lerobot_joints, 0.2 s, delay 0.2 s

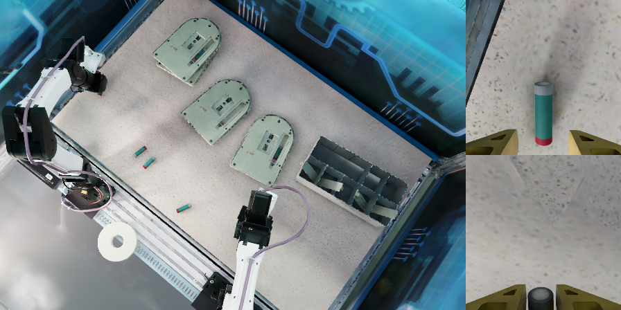R joints 24 75 47 -48 3 11, 237 -205 78, 24 7 -97, 23 -97 -1, 13. L joints 36 92 56 -41 3 12, 266 485 58, 23 11 -97, 40 -92 -1, 26. Camera 138 -195 1281, 17 13 -98, 62 -79 0
{"right_j1.pos": 24.3, "right_j2.pos": 75.2, "right_j3.pos": 47.4, "right_j4.pos": -48.0, "right_j5.pos": 2.6, "right_j6.pos": 10.9, "right_grip.pos": 14, "left_j1.pos": 35.7, "left_j2.pos": 91.9, "left_j3.pos": 56.5, "left_j4.pos": -40.6, "left_j5.pos": 2.9, "left_j6.pos": 12.1, "left_grip.pos": 28}

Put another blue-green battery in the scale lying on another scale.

{"right_j1.pos": 23.0, "right_j2.pos": 85.7, "right_j3.pos": 61.8, "right_j4.pos": -47.9, "right_j5.pos": 3.4, "right_j6.pos": 9.9, "right_grip.pos": 0, "left_j1.pos": 35.7, "left_j2.pos": 91.9, "left_j3.pos": 56.5, "left_j4.pos": -40.6, "left_j5.pos": 2.9, "left_j6.pos": 12.1, "left_grip.pos": 29}
